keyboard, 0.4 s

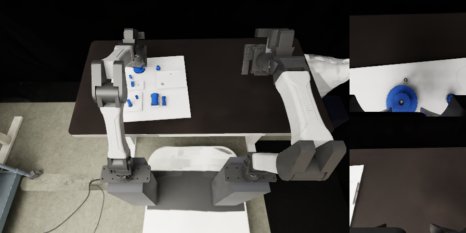R 287 612 528, -1 64 77, 100 1 0, 72. L -193 803 722, 2 79 61, 100 0 -3, 47. Camera 848, -2 88 47, 100 2 0

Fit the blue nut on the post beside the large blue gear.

L> d43 r4 s3 k3 e4 x18
